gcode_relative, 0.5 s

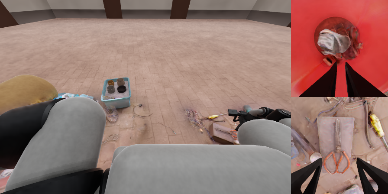R 377 -553 167, 5 9 -99, 92 -40 1, 69. L 229 549 100, -2 -1 -100, -82 57 1, 16. Base. Camera 65 61 751, 70 0 -71, 1 -100 0

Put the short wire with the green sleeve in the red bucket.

T1 G91 G1 X0.0 Y0.0 Z0.0 A0.0 B0.0 C0.0 S70.1
T2 G91 G1 X7.7 Y5.7 Z94.3 A0.5 B-1.2 C0.0 S68.9
